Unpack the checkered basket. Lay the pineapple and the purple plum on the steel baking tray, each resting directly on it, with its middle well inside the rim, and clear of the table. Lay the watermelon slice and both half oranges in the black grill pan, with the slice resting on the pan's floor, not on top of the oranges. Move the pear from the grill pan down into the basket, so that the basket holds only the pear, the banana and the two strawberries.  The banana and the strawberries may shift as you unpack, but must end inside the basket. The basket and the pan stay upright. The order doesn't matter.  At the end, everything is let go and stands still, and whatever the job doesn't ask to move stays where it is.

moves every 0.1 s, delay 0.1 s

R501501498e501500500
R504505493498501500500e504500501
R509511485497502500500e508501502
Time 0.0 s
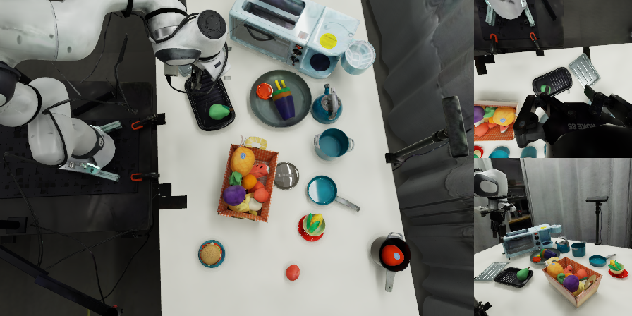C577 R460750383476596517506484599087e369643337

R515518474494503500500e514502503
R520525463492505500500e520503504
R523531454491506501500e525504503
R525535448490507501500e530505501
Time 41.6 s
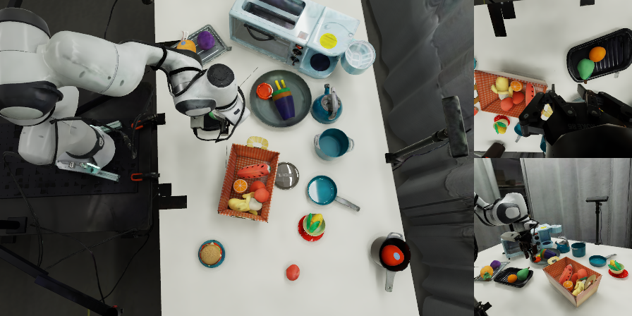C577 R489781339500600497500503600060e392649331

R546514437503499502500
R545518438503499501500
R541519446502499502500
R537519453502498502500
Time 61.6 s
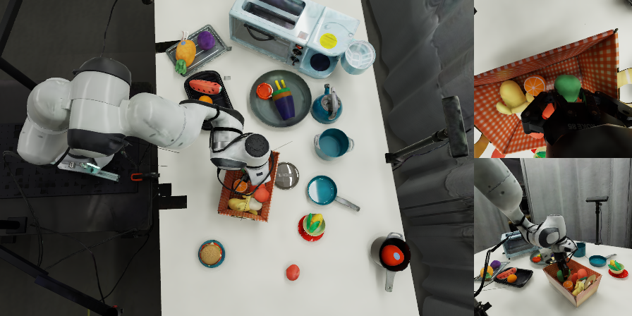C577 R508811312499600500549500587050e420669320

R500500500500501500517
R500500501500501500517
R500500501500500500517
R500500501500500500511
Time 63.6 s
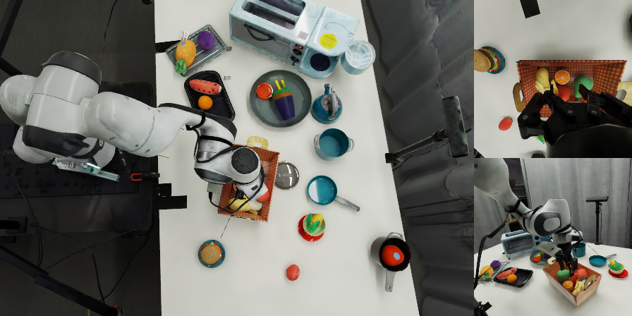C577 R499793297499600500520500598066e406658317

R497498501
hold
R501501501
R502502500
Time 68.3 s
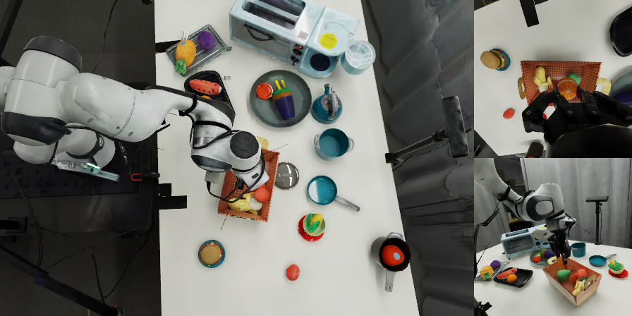C577 R498777308499600498515502599044e397652324

R463508588502485500490
R465514585502486499490
R468521582502488497490
R470525580502489497490
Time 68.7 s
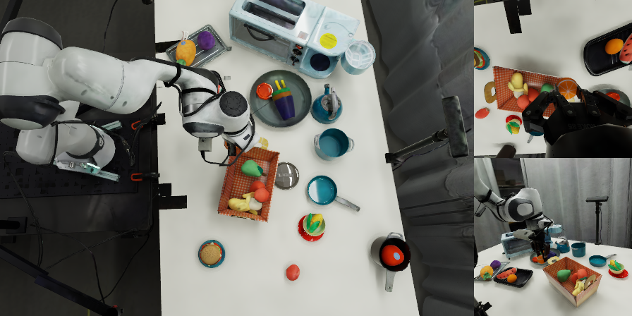C577 R489781336497600499499501600044e392649330

R471529578502489497490
R473532576501489497490
R478538567501489497490
R482545560501490498490
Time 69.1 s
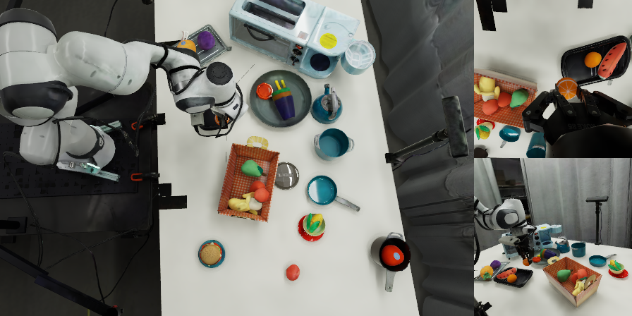C577 R479791362498600499486501599044e395650335

R489550540502493498490
R495553524502497499490
R500549510
R503544504
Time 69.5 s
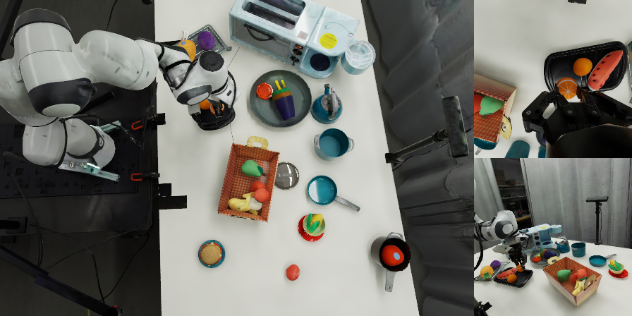C577 R476803369498600498481501598044e402654337

R506536503
R507529504
R507519505502500498490
R506510506502500498490
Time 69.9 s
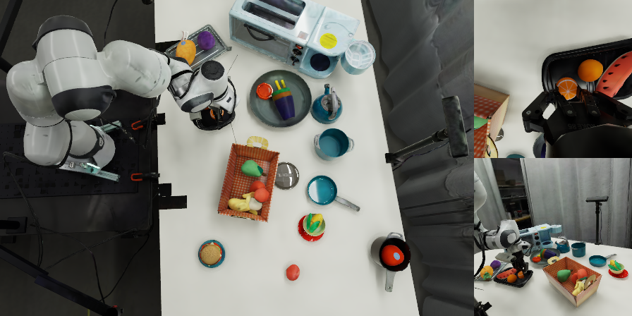C577 R476813369497600499482501598044e409659337

R506504505502500498490
R505501504
R505500504
R504501504
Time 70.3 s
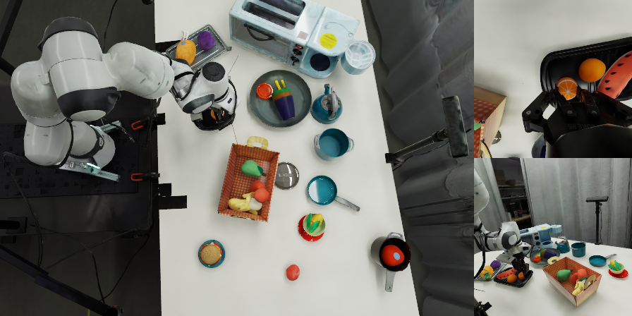C577 R476813369498600499482500598044e411660337

R503501503
R501502502
hold
hold
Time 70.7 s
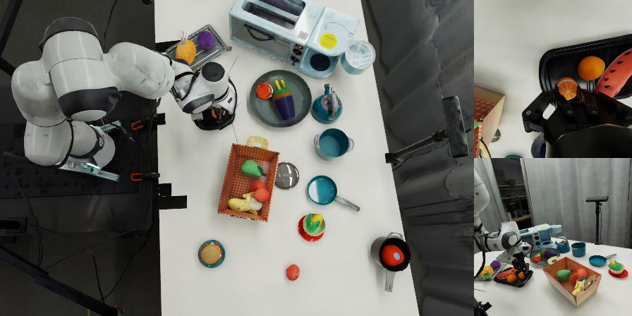C577 R477814370499600501482499598044e411660337

hold
hold
hold
hold
R500499500500500500518
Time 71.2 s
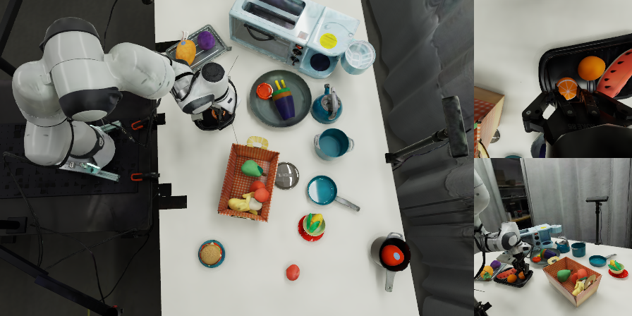C577 R477814370499600501482499598044e412660337

R500499500500500500518
R500499500500500500518
R500499500500500500513
R500484499
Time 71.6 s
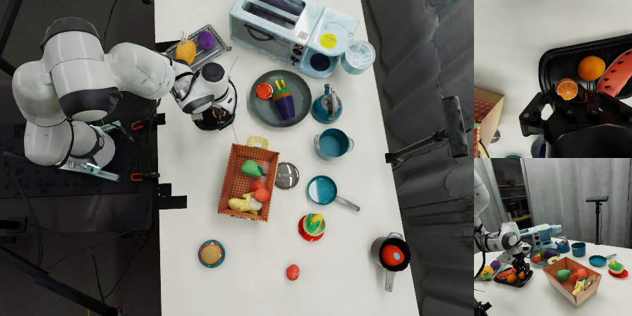C577 R477814370499600501482499598062e411660337

R500469499
R502449500
R502432500
R506429500
